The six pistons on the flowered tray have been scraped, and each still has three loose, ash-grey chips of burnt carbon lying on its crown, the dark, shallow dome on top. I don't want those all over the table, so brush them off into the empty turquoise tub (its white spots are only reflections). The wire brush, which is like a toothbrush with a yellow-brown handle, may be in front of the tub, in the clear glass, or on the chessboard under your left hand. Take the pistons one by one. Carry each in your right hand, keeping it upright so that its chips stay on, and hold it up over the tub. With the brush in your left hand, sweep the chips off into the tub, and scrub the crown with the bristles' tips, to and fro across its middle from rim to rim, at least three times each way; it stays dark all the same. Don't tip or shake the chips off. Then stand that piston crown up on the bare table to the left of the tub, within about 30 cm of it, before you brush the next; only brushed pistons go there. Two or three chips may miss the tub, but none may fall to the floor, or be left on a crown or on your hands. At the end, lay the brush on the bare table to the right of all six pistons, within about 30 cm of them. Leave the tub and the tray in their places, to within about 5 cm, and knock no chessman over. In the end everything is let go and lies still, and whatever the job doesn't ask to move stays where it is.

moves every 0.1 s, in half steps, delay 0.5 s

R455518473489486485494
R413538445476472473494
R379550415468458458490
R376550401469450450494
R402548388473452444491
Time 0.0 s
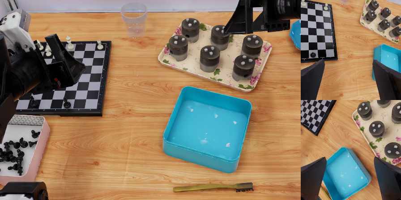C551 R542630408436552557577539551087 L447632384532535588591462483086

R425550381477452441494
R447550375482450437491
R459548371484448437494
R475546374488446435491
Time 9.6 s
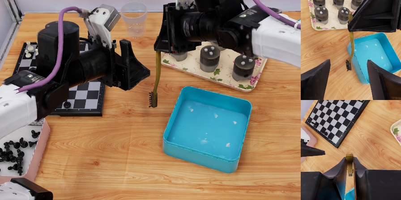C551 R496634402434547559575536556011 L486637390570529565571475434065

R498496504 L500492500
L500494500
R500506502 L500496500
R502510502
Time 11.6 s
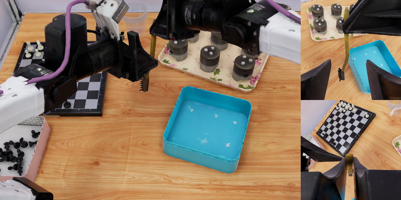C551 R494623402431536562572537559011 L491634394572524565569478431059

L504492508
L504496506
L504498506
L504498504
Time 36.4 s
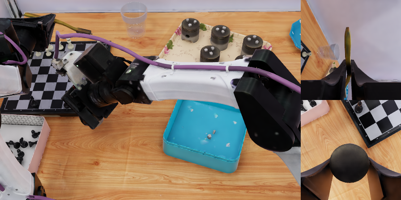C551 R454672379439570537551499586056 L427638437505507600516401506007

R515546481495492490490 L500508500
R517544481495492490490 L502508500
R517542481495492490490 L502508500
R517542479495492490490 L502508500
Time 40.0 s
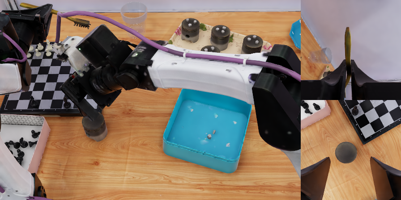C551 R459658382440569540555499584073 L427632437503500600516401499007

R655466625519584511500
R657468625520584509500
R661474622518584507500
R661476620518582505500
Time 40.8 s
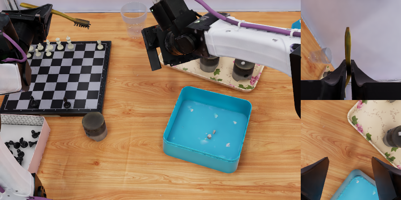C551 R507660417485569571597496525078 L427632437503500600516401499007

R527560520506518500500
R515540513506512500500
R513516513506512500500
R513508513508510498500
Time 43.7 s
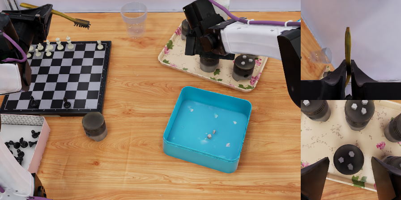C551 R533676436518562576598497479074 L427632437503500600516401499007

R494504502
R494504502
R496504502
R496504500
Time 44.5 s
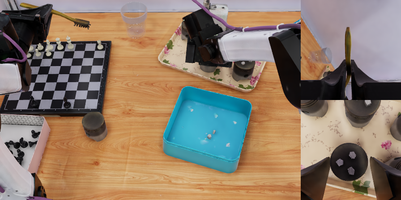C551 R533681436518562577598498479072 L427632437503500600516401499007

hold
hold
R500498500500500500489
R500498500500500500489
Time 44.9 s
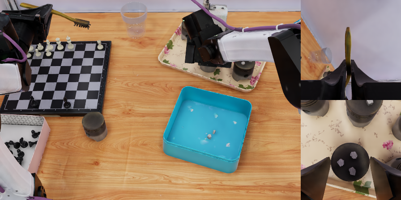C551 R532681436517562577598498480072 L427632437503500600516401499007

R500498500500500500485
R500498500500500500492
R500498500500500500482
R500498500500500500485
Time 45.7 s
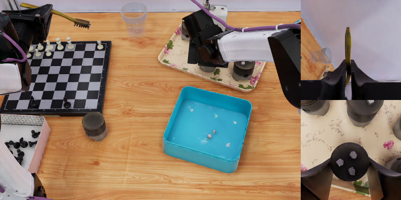C551 R532682436517562576598498480056 L427632437503500600516401499007

R500478500
R500450498
R500424498
R497390490506494498490
R493356484514490501490
R484332465518480503490 L510502501500502500494
R479322449518470503490 L520502501500506500494
R469352420514458503490 L548502499500512500494
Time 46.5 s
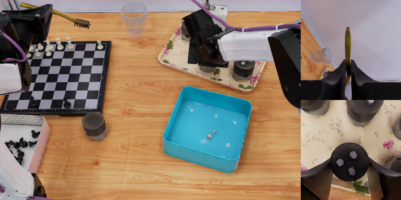C551 R532682436517563576598497480056 L427632437503500600516401499007

R464394396506448498490 L572504498500518500494
R463442380500440496490 L605504494502526500494
R459466375500436498490 L623504489502530500494
R457474375500434500490 L639506480502534500494
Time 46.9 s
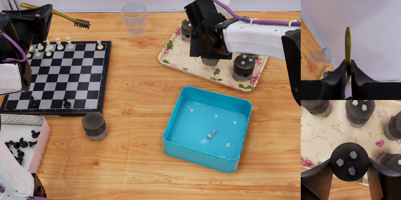C551 R533669434514562577599497484056 L427632437503500600516401500007

R451470381504432502490 L650506473502536498494
R446468393506434506490 L655506461502538498494
R448478399506436506490 L655506455502538498494
R453490413506444506490 L647506446502538498494
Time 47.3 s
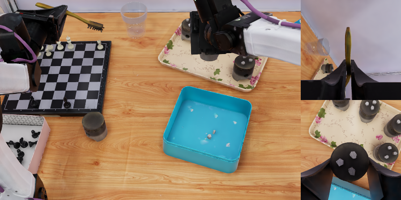C551 R529655419496561579600498506056 L439633437513501599516401498007

R456500423506450504490 L639502444502536498494
R463496446508462506490 L620502443502532498494
R468488464510470507490 L605502444502530498494
R475476485512482509490 L581500453502524498494
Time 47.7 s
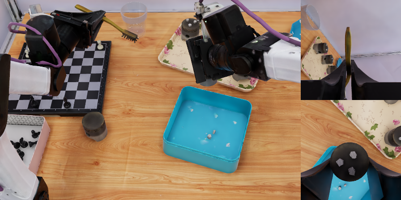C551 R525657399475566571593498536056 L464635432534501594515401495007

R478466497513488511490 L564500460502518498494
R480464503513492511490 L537498476502510498494
R482464503513492511490 L519496487
R484466501513494511490 L504496498
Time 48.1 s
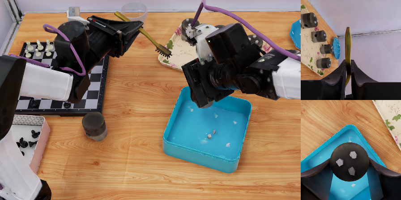C551 R521661387462569561584499554056 L487637423553500585513401492007

R484466501513494511490
R486470501512494509490
R490478503508496506490
R494492504
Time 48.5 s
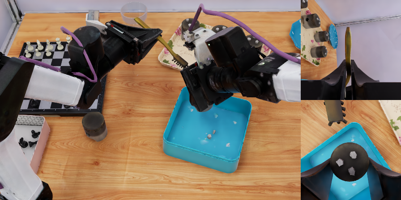C551 R520662386460569559582499557056 L496637417560500580512401491007

hold
R500504500
R502504500
R502504500
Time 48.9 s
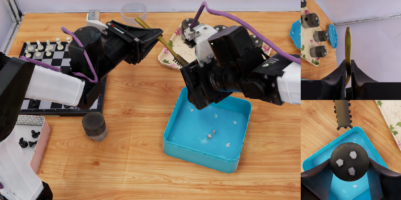C551 R519658386455565562581499559056 L497637417561499580512401490007

R502504500
R502504500
R502504500
R502504500
R502504500
R502504500
R498504496 L515506491500504500494
R492504494498498498490 L527514484500508500494
R494504494 L529520482500508500494
R494504494 L523522483500508500494
R498504496 L511512491
R498504498 L502502496
R498504498
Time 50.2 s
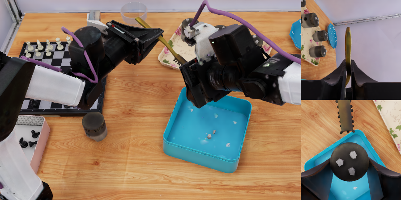C551 R518657386454563562580499560056 L498637416561499579512401490007

R498504498
R498504498
hold
hold
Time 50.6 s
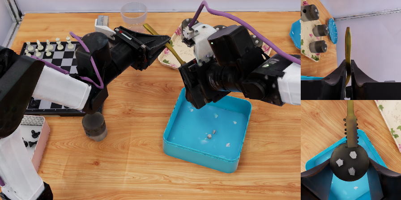C551 R518657386454564562580499560056 L501640414564500577511401490007

hold
hold
hold
R500498500 L525502479500508502494
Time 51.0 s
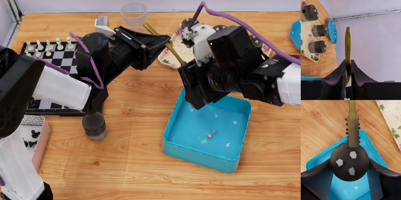C551 R517658385454564561579499561056 L501640414564499577511401490007

R502496502 L548506461500514502494
R502496502 L567506442500522502494
R500496502 L572506436500522502494
R500496504 L521504481500506502494
R500494504 L475502523502492500494
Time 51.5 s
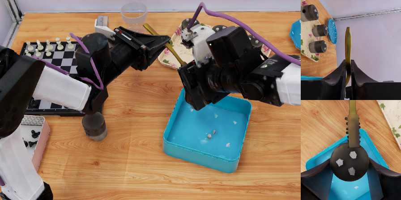C551 R517658385454565561579499561056 L501640414564499577511401490007

R507494510502504502490 L437500556498480498494
R513494515502506502490 L420498569494474494494
R525494523502510502490 L441498549498482498494
R534494530502512502490 L471500524502490502494
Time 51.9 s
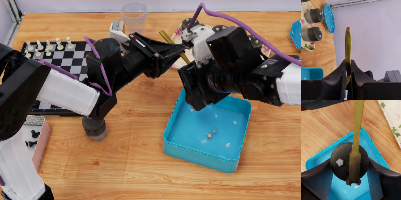C551 R518658385454565561579499561056 L511641406572499569510401489007

R527494526502510502490 L513502491504504504494
R515494515502506502490 L538502470504512504494
R500494504 L559502449502518504494
R496494500 L572500438502522502494
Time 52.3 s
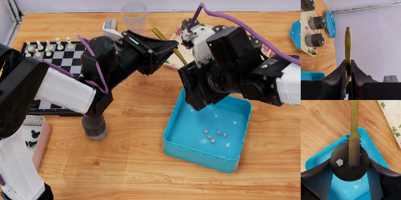C551 R518658385454565561580499561056 L505641411567499574510401490007

R484494491502496502490 L525500477502508502494
R473494482502490502490 L477500523502492502494
R475494485502492502490 L435498558498478498494
R484494491 L416496571494474494494
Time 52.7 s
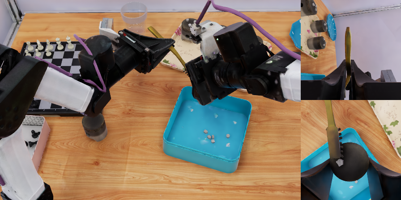C551 R522658388458565563583499556056 L505641411567499574510401490007

R494494500 L466498530498488498494
R498494502 L521500483502506504494
R498494502 L565500444504520504494
R498494502 L585502425504526504494
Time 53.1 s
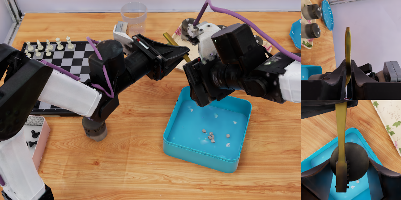C551 R520658387456565562581499558056 L511641406572499570509401489007

R498494502 L532500472504510504494
R496494502 L473500524502490502494
R498494502 L430500562502478502494
R498496502 L411500579502472502494
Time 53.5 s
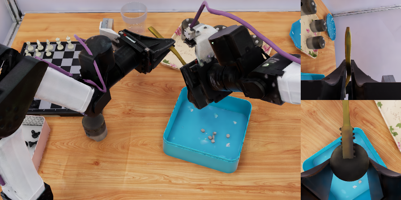C551 R519658386455565561580499559056 L506641411568499573509401490007

R496496502 L437500554502480502494
R498496502 L466500528502490502494
R498496502 L489500509
R498496502 L494500506
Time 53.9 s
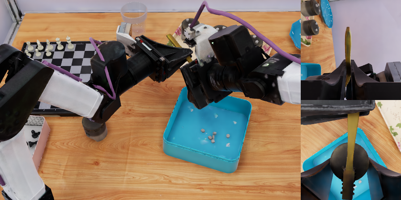C551 R519658386455565561580499559056 L512641405573499568509401489007

R498496502 L496500506
R498496502 L496500506
R498496502 L496500504
hold
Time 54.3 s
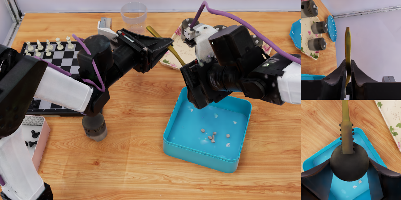C551 R519658386455565561580499559056 L503641413566499575510401490007

L521500483502506502494
L544500465500514502494
L569500442500520502494
L589502423500528502494
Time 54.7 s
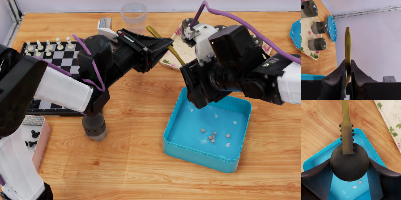C551 R519658386455565562580499559056 L503641413566499575510401490007

L540502464498512502494
L481504519498492502494
L430502562494478498494
L407500581488470493494
L462502532494486498494
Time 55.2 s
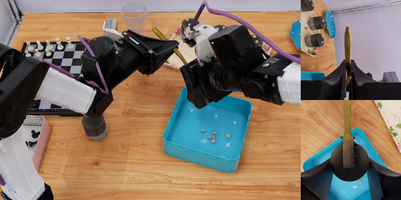C551 R519658386455565562580499559056 L508641408570498571510401488007

L523506483498506502494
L574504438500522504494
L593504419500528502494
L538504468498510502494
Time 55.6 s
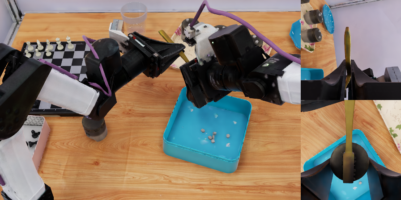C551 R518658386455564562580499559056 L508640409570498572510401488007

L479504521498492502494
L430502564492476498494
L407500581488470493494
L462502532492486498494
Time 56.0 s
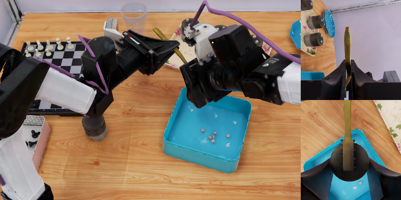C551 R518658386455564562580499559056 L509640408570498571510401487007

L523506483498506502494
L572504440500520504494
L593504419500528504494
L538504466498510502494
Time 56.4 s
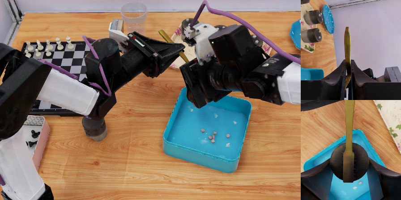C551 R518658386455564562580499559056 L508640409570498572510401488007

L477504523498492502494
L428504564492476498494
L407502581488468493494
L374482593492462498494
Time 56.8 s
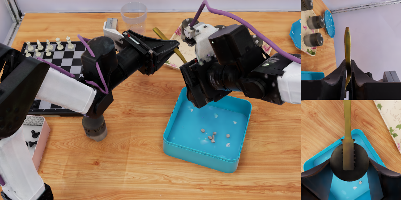C551 R519658386455564562580499559056 L509640408570498571510401488007

L346462605498454502494
R451500519500492500490 L313448607498446502494
R400500538500486500490 L306428599504446500494
R356504558500480498490 L307434579506448498494
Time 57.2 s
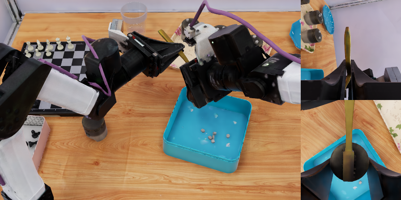C551 R519658386455564562580499559056 L507640409570498572510401487007

R344518561498480496490 L304454569504448500494
R350522559498480496490 L299472550500448500494
R356518560498480496490 L293474538502448498494
R373544551496480496490 L360468522504464498494
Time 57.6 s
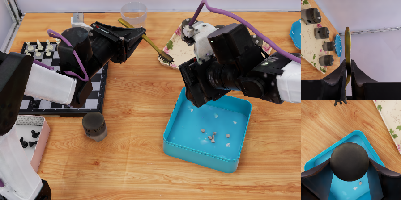C551 R515656388454563562580499560056 L482640425550502587514401494007

R387574542496480492490 L429464510506480498494
R437624518493486488490 L486462505506496498494
R472654502493490488490 L506462502506500498494
R498636494497492490490 L506462502506500498494
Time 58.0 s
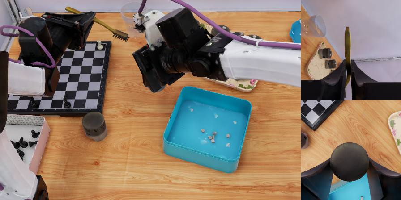C551 R489656398447562558573500568056 L449637435523502597516401498007

R506608496500494496490 L506462502508500498494
R504582500 L506462502508500498494
R504568502 L504472502
R506556500 L502488502
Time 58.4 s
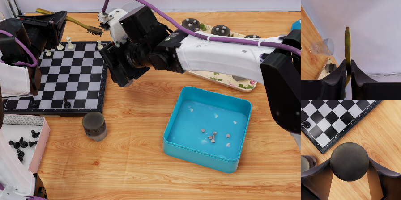C551 R471664405443562553568501573056 L435637437511503599516401501007

R510550497500496494490 L498500500
R512546495498496492490 L498506500
R514544495498496492490 L498506500
R514546495498498492490 L498506500
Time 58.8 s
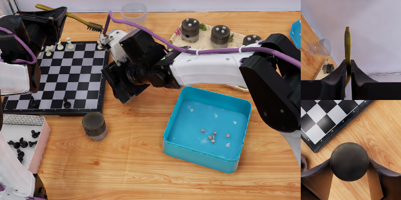C551 R471677405443564552567501574056 L436634437511500599516401498007

R514546493498498492490 L498506500
R514544493496498492490 L498506500
R514532495496498494490 L498506500
R508512498 L500504500
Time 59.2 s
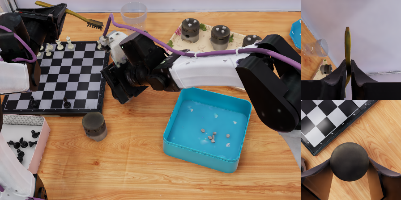C551 R470678406442562552567501574056 L436632437512499599516401497007

R506506498 L500506500
R504506496 L500504500
R506506496 L500506500
R504506496 L500506500
